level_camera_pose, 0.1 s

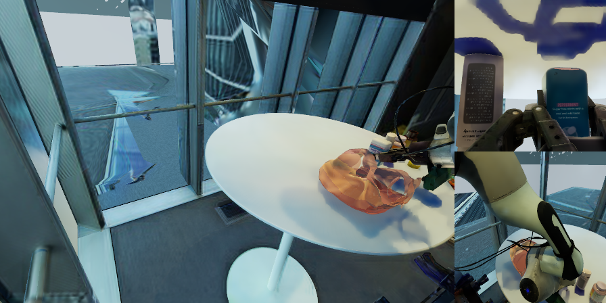R 574 396 689, -44 53 73, -86 -1 -51, 39. Camera 449, 3 51 86, 100 -6 0
R644599422456553573414499449039

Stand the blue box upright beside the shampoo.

R643601423457551574414500450000
